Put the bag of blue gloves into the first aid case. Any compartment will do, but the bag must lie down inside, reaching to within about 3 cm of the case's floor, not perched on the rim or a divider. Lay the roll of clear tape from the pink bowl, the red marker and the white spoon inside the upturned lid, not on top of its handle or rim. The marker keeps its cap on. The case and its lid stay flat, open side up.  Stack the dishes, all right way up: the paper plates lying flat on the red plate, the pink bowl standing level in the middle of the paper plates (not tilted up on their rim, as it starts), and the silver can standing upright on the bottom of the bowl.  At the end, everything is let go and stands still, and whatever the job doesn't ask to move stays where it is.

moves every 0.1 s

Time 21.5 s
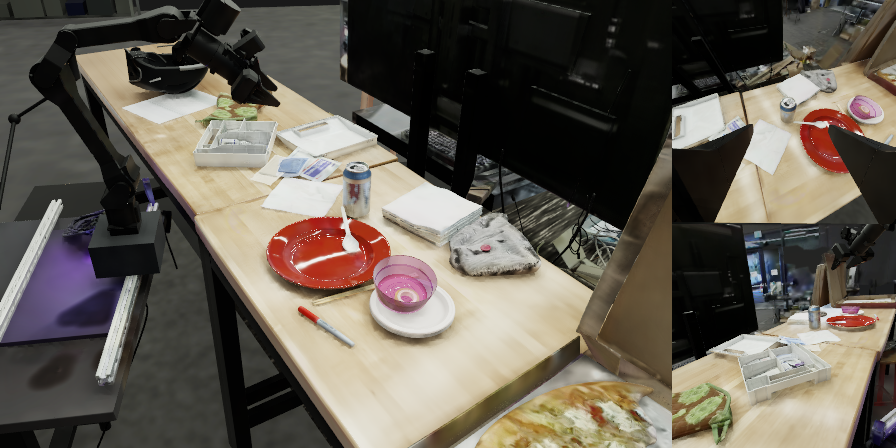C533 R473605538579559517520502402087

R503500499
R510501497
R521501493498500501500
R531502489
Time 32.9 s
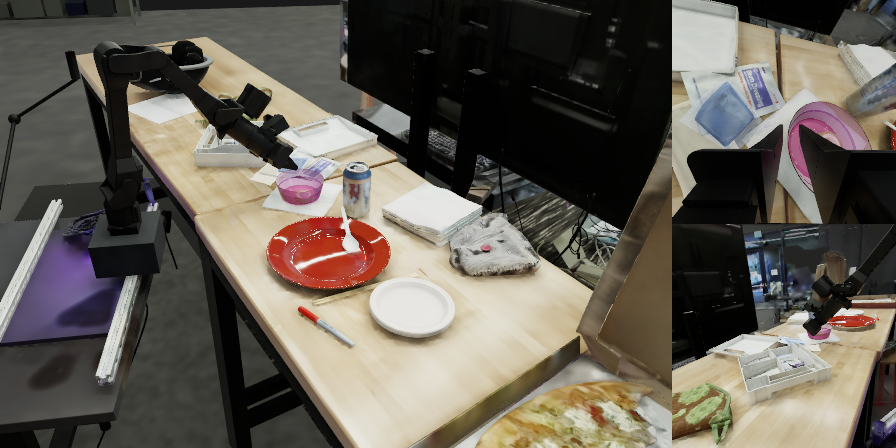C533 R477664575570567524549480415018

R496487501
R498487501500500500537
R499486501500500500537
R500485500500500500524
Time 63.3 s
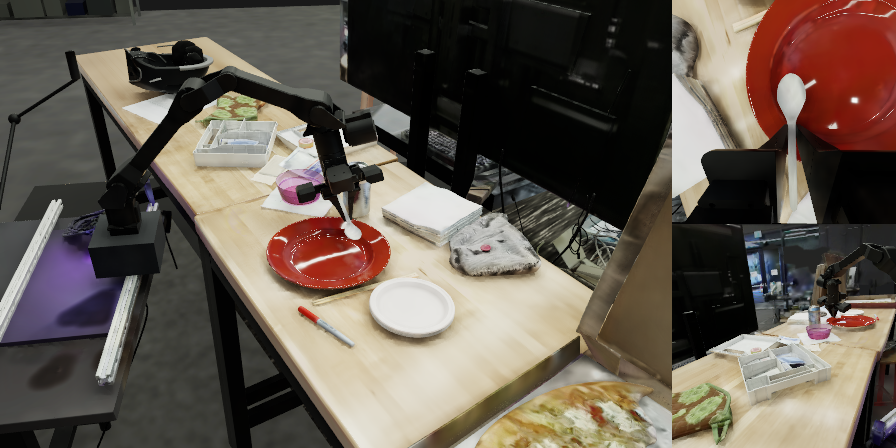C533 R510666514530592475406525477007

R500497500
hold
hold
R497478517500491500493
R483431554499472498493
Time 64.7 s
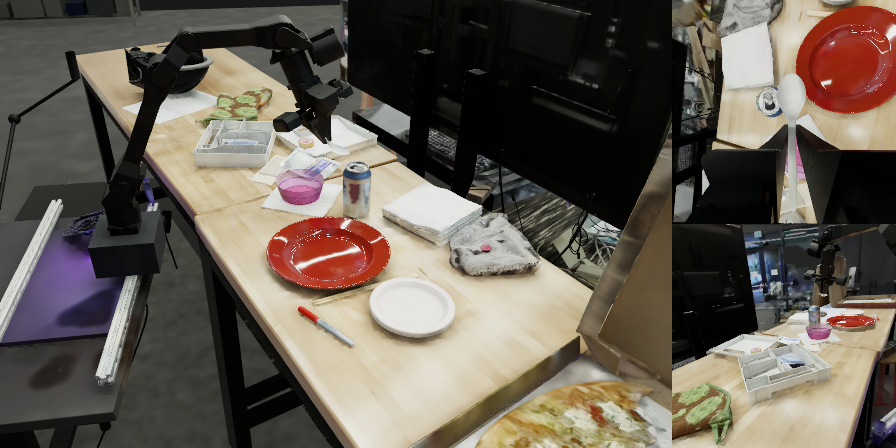C533 R499632540543590492429528435007

R508506517499491499493
R515511534499483498493
R521517552498476496493
R522521568497469495493
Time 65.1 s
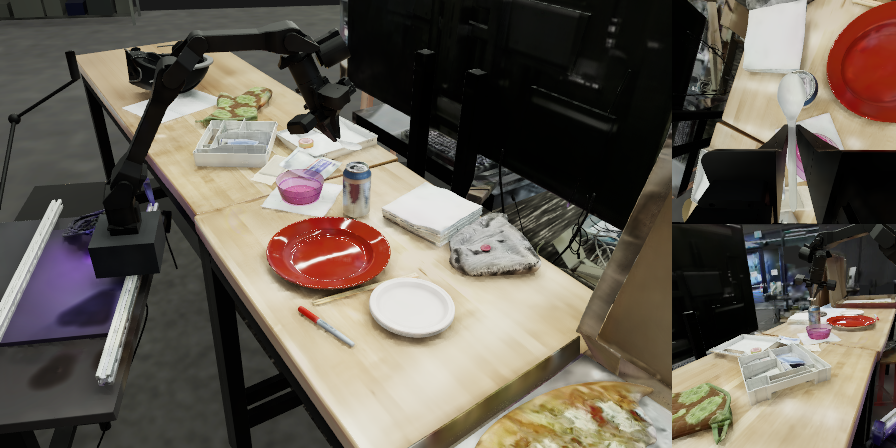C533 R506637556547588502449529419007

R521525581497464493493
R515528589496461492493
R508529596496460490493
R500531599496459489493
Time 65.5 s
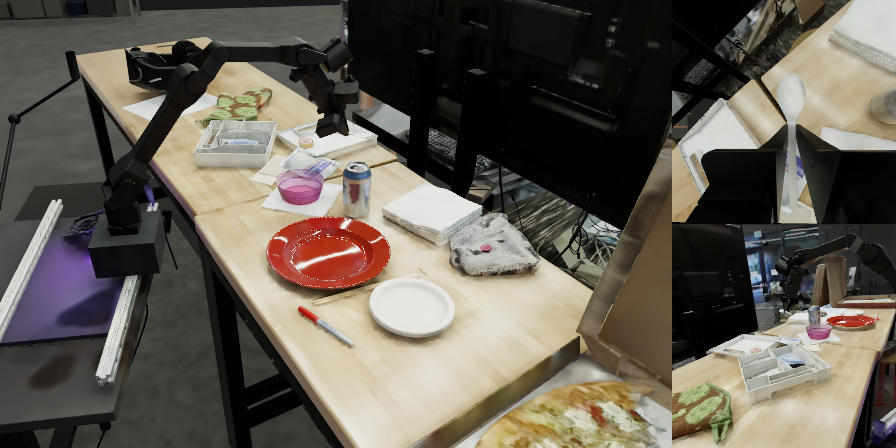C533 R511648593549584524502527404007

R491531596497460489493
R484529589497463489493
R480525580498468488493
R479522566498473490493
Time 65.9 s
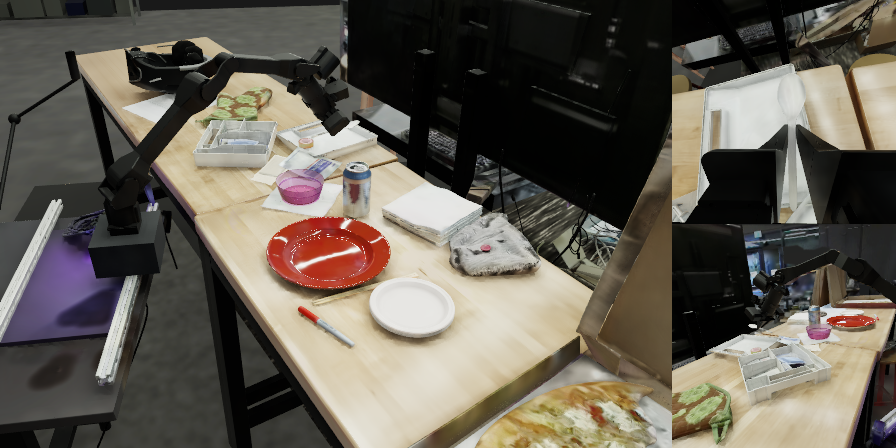C533 R506659624544578544548521415007

R482517549499480492493
R489511527499488495493
R496505510500495498493
R499502501
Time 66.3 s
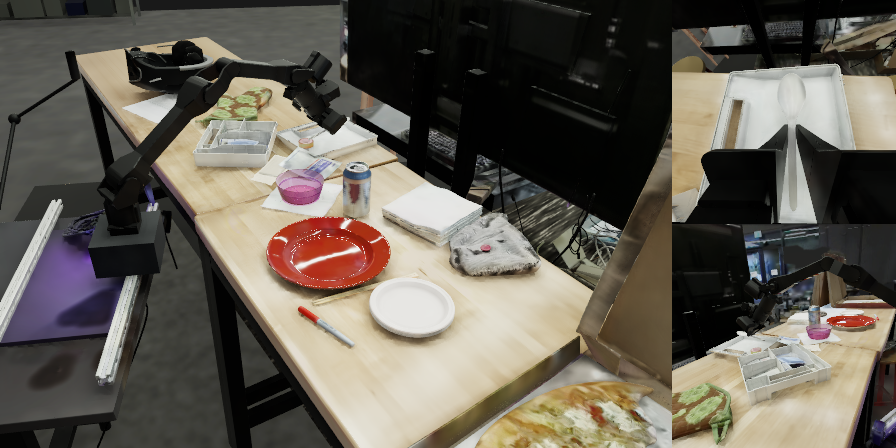C533 R501664638541576551565516426007

hold
hold
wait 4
R499507499498501501493
R498512498497501503493
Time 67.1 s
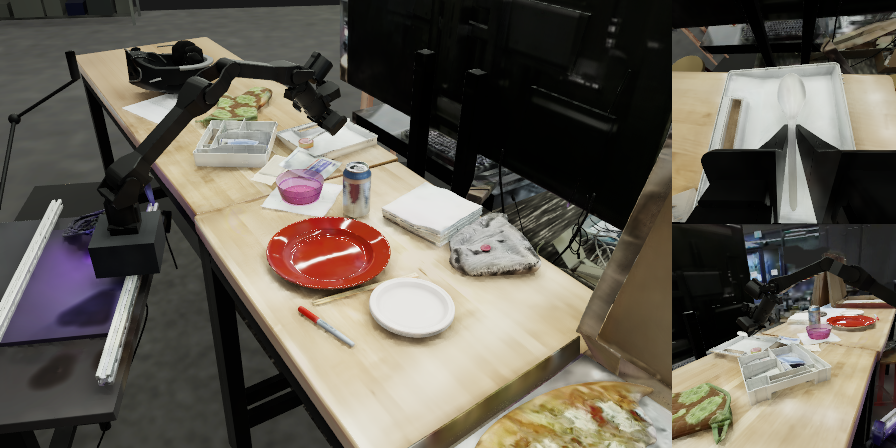C533 R500665637540577550565516425007

R497515498497500504493
R498515497497500503493
R498509498
R499510499
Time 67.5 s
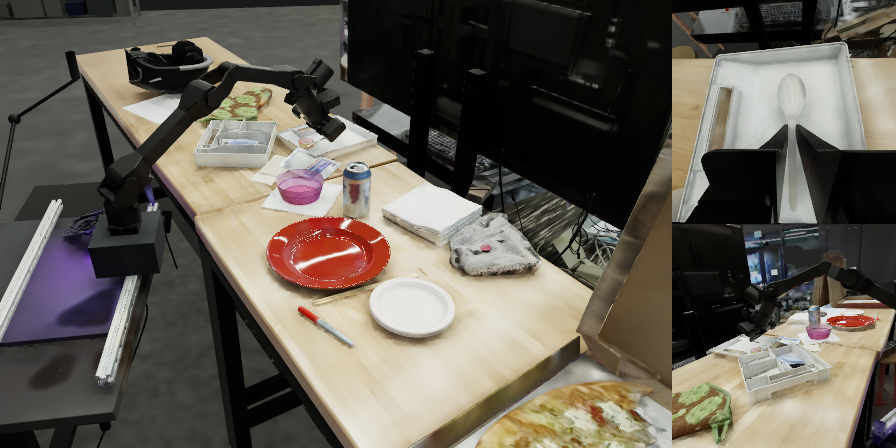C533 R499670637537580548564516425007

R500511500
R501511500
R500507500
R500504500
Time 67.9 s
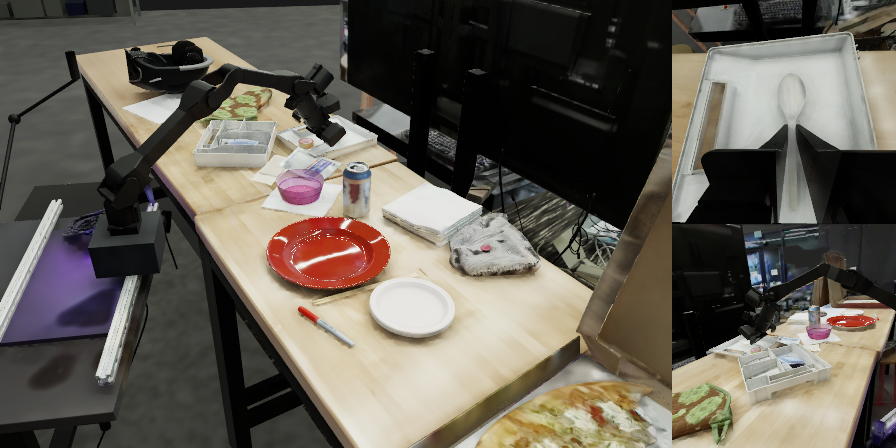C533 R499673637537580548564516425007

R500501500499500501514
R500501500499500500513
R500501500500500500512
R501502499
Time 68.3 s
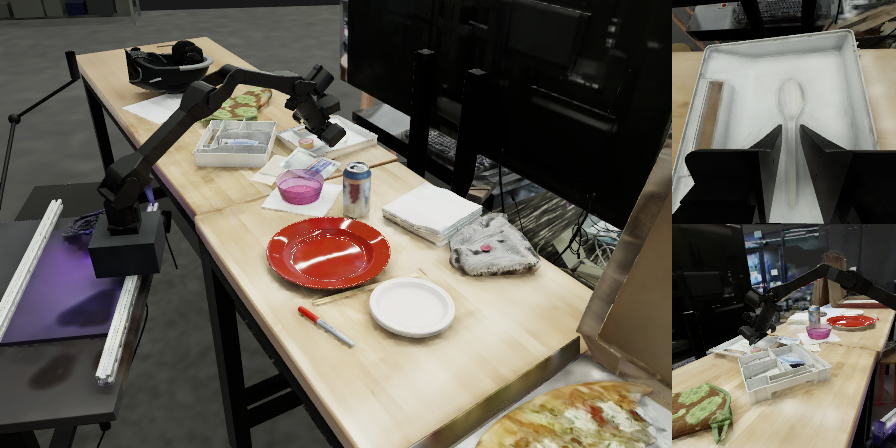C533 R500674637537580547564515424019

hold
hold
hold
R499496500
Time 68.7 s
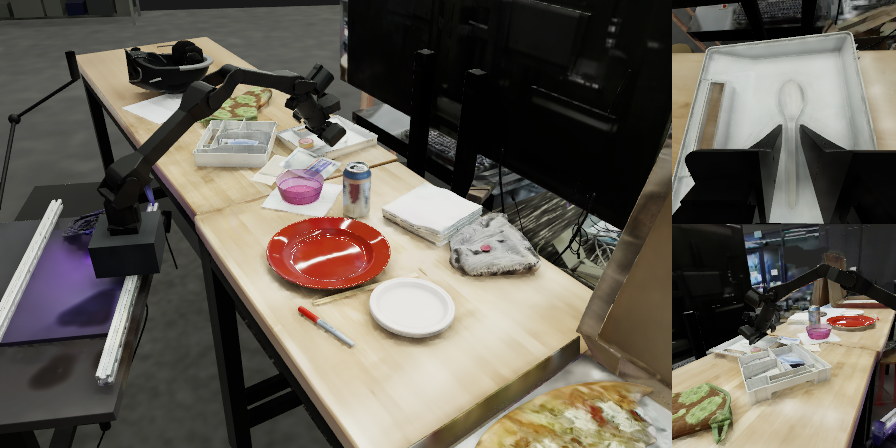C533 R500673637537580547564515424019

R498492499
R498487497
R498484497
R498485496
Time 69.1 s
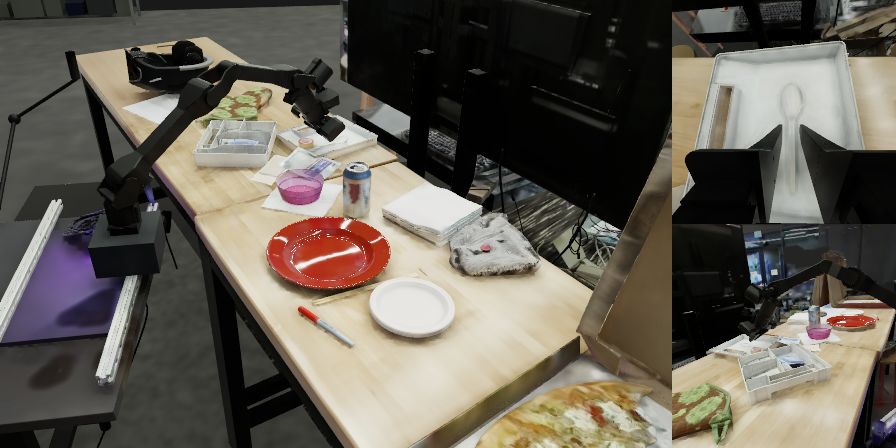C533 R499669636537580547564515424019

R497488497
R499488498500501500520
R500490499500501500520
R500493500500500500509
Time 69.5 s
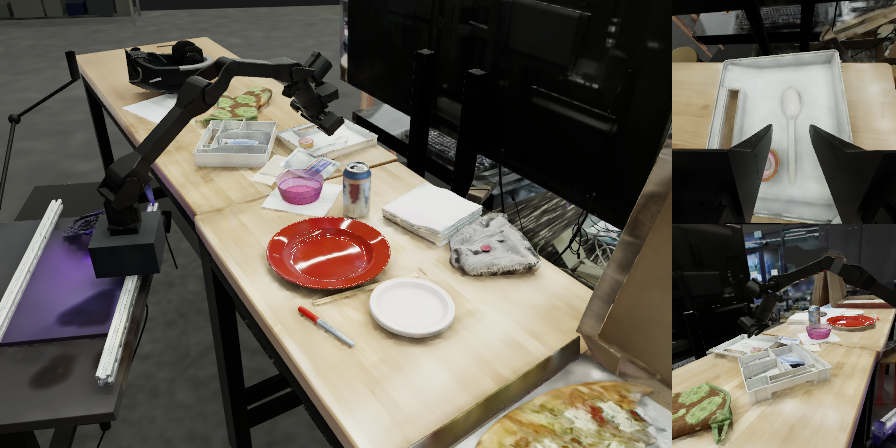C533 R498665635537580547563515424041

R500498500
hold
hold
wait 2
R506497492500502500500
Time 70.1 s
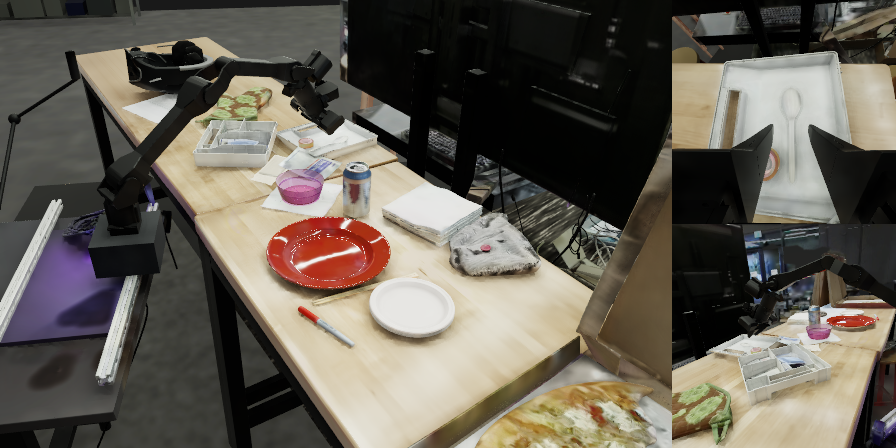C533 R499664635537580547563515424040

R521489471500507499500
R538480441499513500500
R550470411498519500500
R552464388498524500500
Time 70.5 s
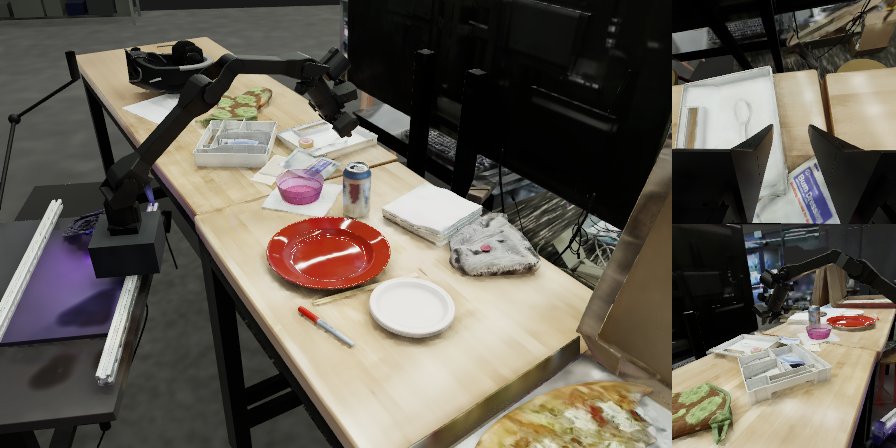C533 R514655608546581538547514413040

R545461372498527500500
R533461364497527500500
R518462364497527500500
R504465375498525500500
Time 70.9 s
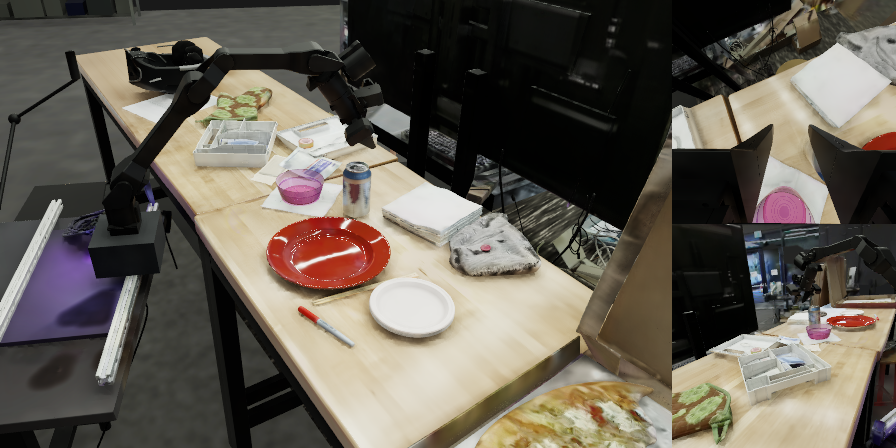C533 R526639554556581515511511401040

R493471395499522501500
R489478421499516501500
R491487453499510501500
R496495483499504500500
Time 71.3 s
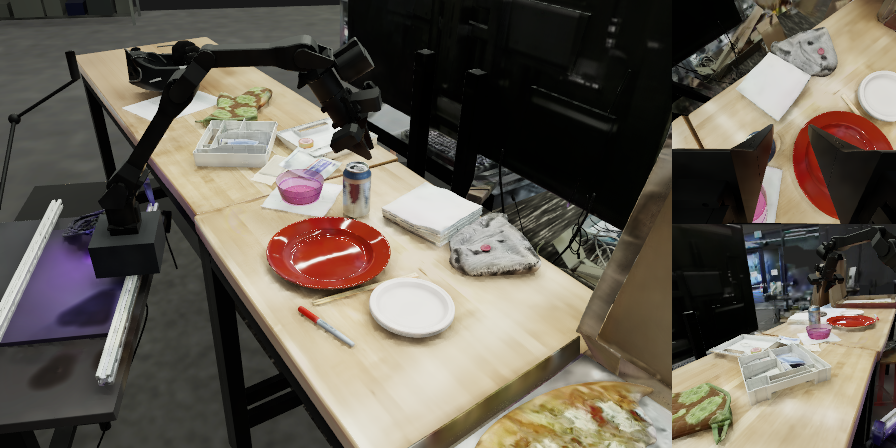C533 R522631526557582502491509401040

R498499498
hold
hold
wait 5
R502505488500502500500
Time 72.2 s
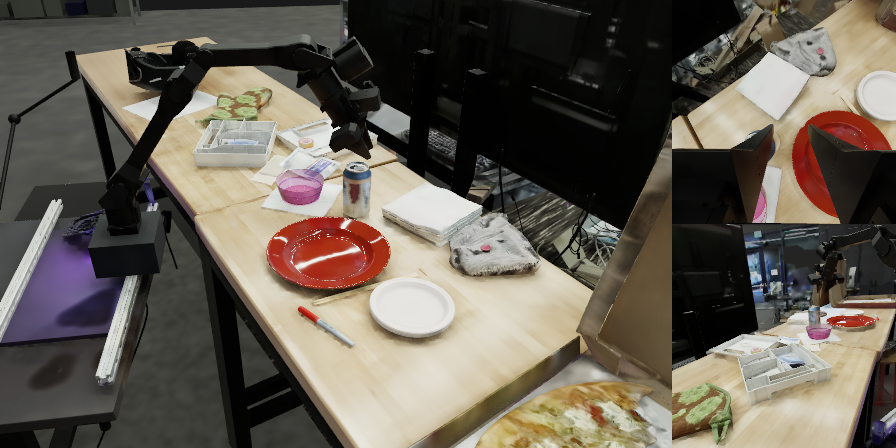C533 R522631526557582502491509401040

R504519457500509500500
R502537414499518501500
R492552381498525502500
R474559366498529502500
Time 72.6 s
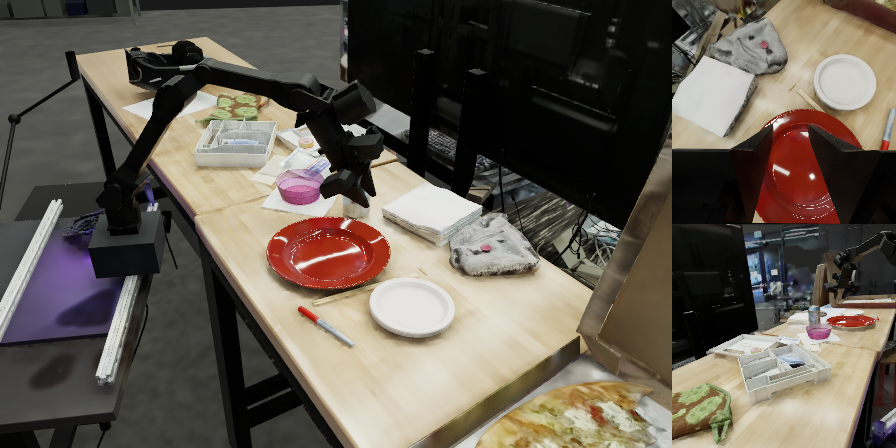C533 R520647490554583486465507407040

R456561367498529502500
R444556383499527502500
R445544410499522501500
R462528448499514501500
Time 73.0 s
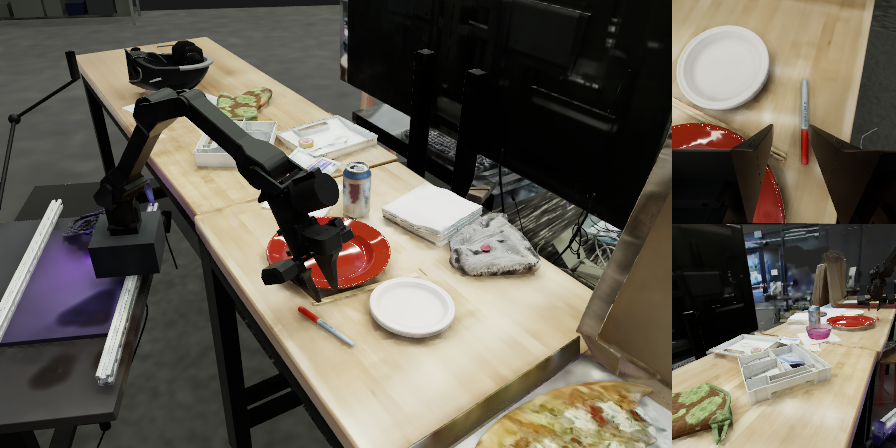C533 R499667448544583467435504424040

R484511480499505500500
R498501497
hold
hold
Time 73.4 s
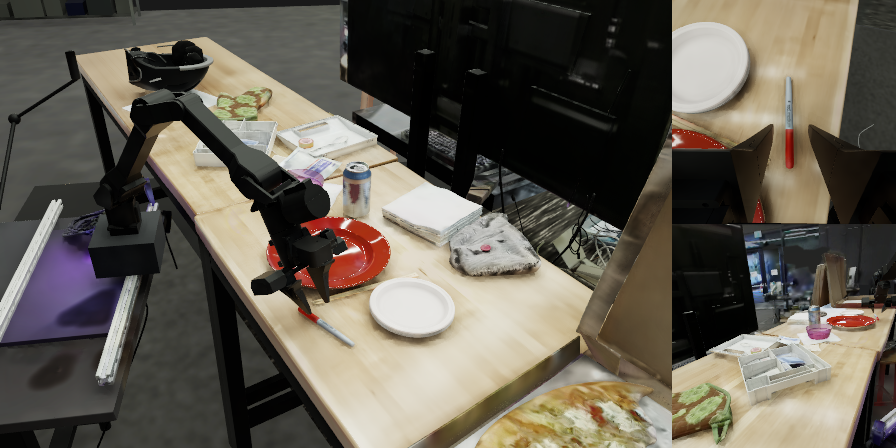C533 R496668445543583465433504426040

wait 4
R503505498500500500486
R505510496500500500486
R506512494
R505510495
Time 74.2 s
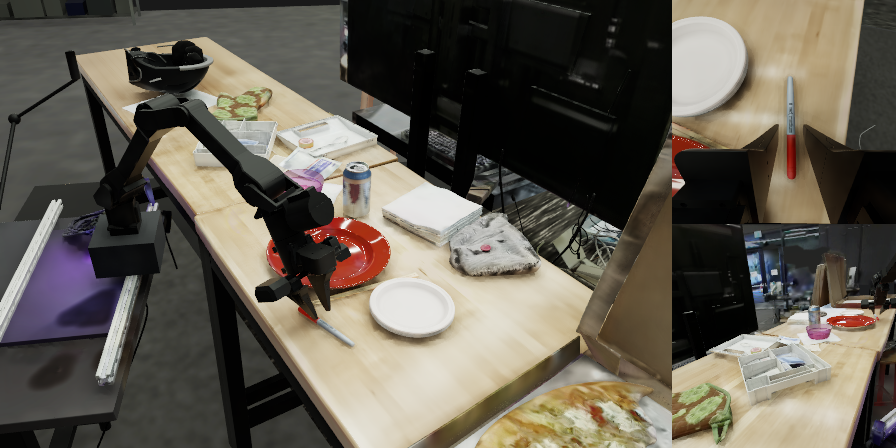C533 R498672444543583465433504426026

R505509495
R503506497
R503505498
R503506497
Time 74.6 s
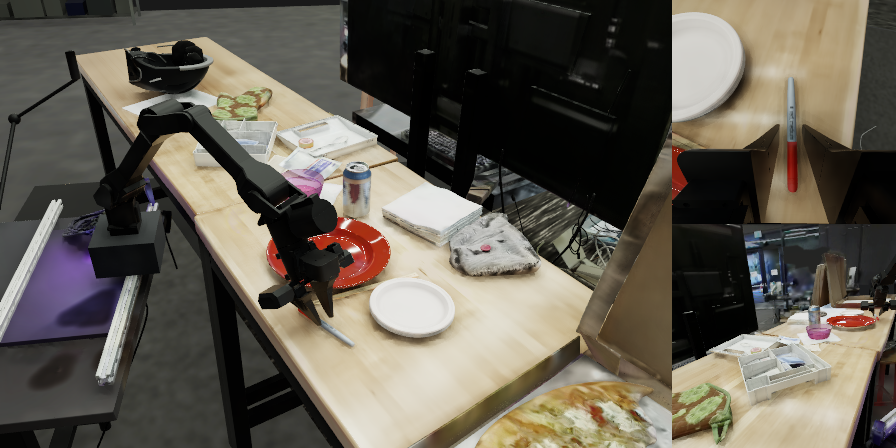C533 R500674443543583465433504426025

R503507497
R502505498
R502503499
R501501499500499500474
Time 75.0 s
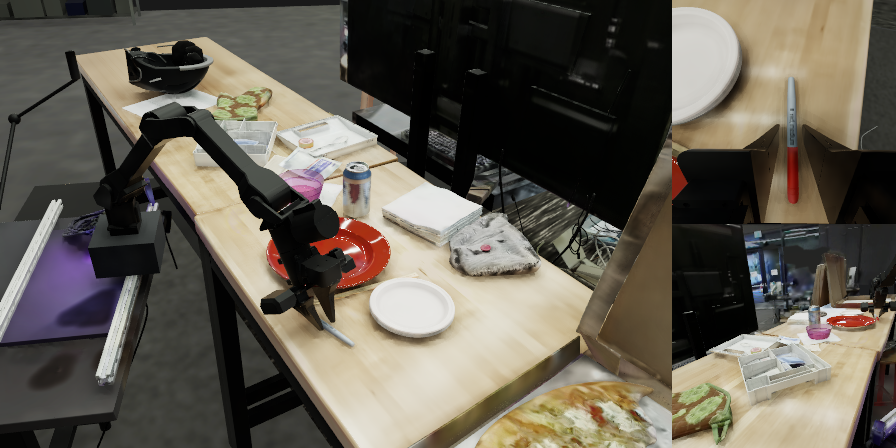C533 R500676442543583465433504425018

R500501500500500501474
R500500500500500500488
R500501500500500500492
R499502500501500500492
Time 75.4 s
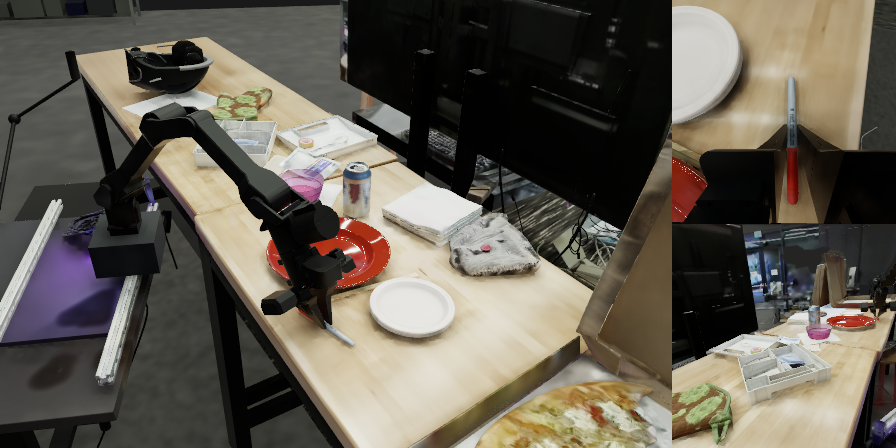C533 R501676442544583465434503425008

R500500500500500500492
R500493500
R499488500
R500485500
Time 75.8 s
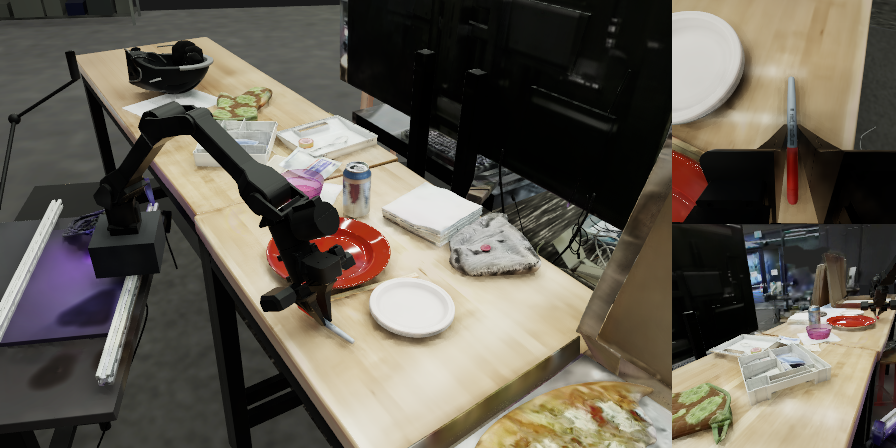C533 R500674442543583466434503425008

R500483499
R500489500
R500495500
hold
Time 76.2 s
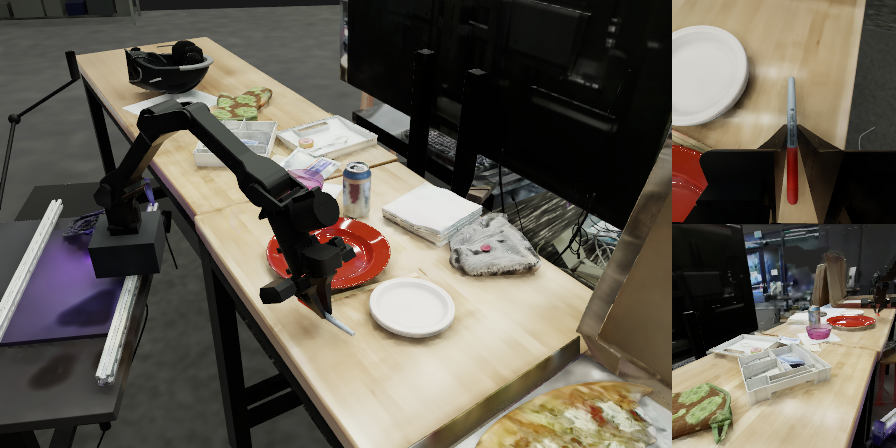C533 R500670442544583466434503425008

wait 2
R505497507500498500492
R516488527500493500492
R529478555500487500492
R538466582500481500492
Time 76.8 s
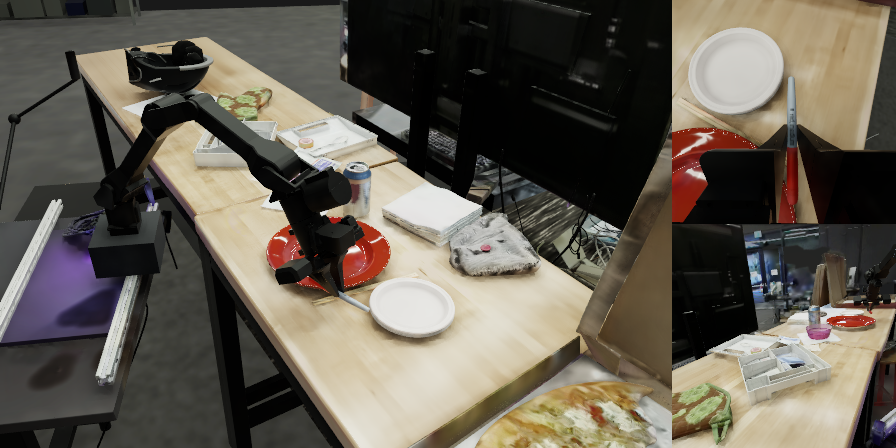C533 R508664457547583471443503418008

R537460603500476500492
R530455617500474500492
R519454624500473499492
R505455623500473500492
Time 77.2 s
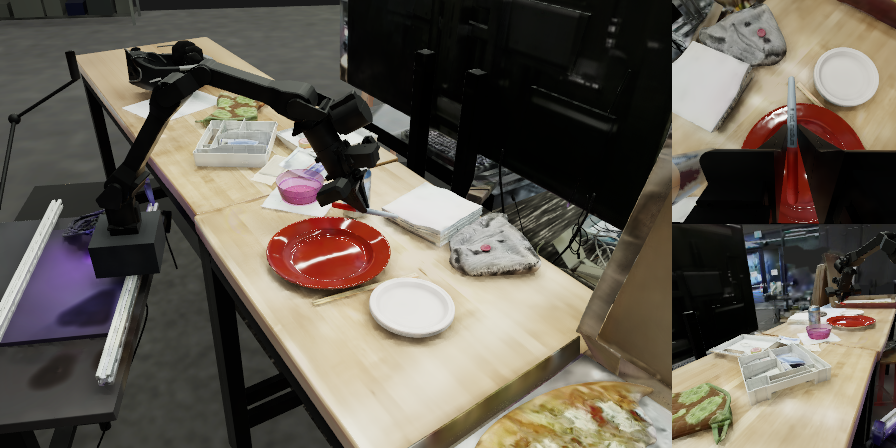C533 R520646504555583490477504403008

R493459612500475500492
R485466594500478500492
R484474570500483500492
R488484542500490500492
